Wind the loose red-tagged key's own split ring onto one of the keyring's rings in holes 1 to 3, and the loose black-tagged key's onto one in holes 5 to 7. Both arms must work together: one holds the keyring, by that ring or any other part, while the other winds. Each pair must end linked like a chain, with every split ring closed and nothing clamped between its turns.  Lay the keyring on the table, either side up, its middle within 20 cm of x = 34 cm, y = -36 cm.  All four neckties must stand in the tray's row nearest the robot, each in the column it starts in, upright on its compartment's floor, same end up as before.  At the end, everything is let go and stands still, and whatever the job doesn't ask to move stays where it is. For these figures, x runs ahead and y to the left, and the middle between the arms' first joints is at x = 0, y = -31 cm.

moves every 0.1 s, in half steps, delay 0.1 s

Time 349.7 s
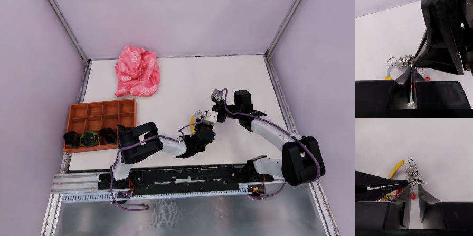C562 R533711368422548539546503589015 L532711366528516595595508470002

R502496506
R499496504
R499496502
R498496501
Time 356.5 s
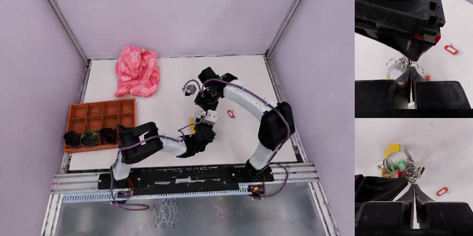C562 R531710369475596508539503592003 L531711366527516595596508472002

R511498495486500460497 L505498496
R511496495486500460497 L505498496
R513496496486502460497 L505498496
R515494493488502462497 L505498496
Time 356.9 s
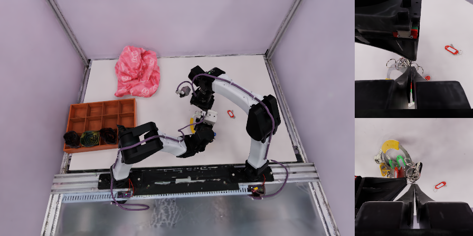C562 R530711370493600500537503593003 L531711366527515595596508472002

R517494495488502462497 L505498496
R517494493489502466497 L505498496
R519494494490502467497 L505498496
R519492492494504475497 L505498496
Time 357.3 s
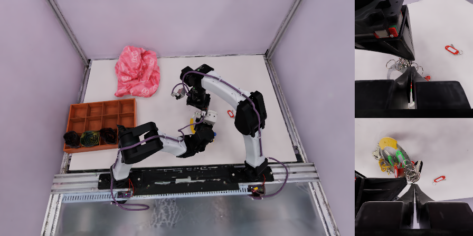C562 R530711370508600494536503593003 L531711366526516595596508472002

R516492491497504482497 L505498496
R517492493500504487498 L505498496
R517492493499504490497 L503498497
R517492493500504492497 L503498497
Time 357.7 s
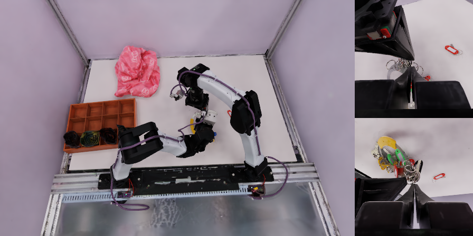C562 R530711370511599493535503593003 L531711366527516595596508472002

R517492493500504492497 L503498497
R514492491500502492498
R513494494500502494497
R509494495
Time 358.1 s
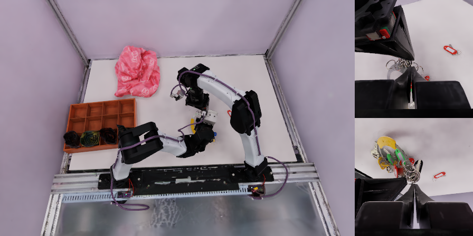C562 R531711370513599493537502593003 L532711366528515595595507471002

R507496496
R507496496
R506496498
R506496498 L496502501
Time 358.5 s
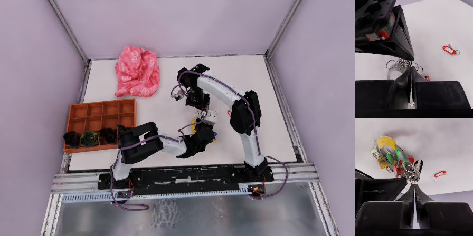C562 R531711370514599493537501593003 L532711366529515595595507470002

R504496499 L496502501
R504498499 L496502501
R504498499 L496502501
R504498499 L496502501
R504498499
R504498499
R504498499
hold
R504498499
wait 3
L496500501
hold
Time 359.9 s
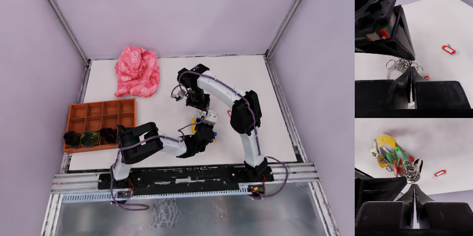C562 R532711369515599493537501593003 L532711366529515595595507470002

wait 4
R502498499
R504498499
R504498499
R504498499
R504498501
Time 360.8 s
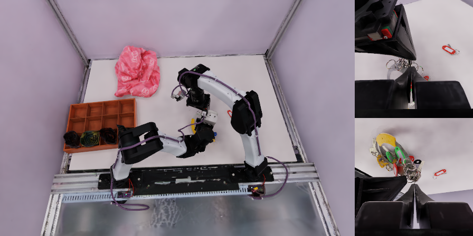C562 R532711369515599493537501593003 L532711366529515595595507470002

R504498499
hold
hold
hold
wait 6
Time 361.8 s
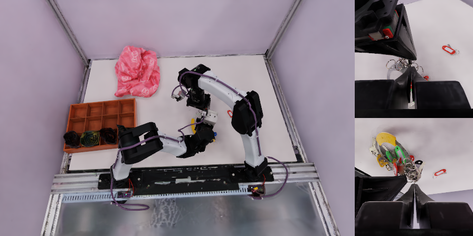C562 R532710369514599494537501593003 L532711366529515595595507470002

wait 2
R500500500502500506514
R500500500504500513511
R496500501506500521509
R475508495508500533500 L506494500502502493499
R455518491507498542500 L511490501501504491499
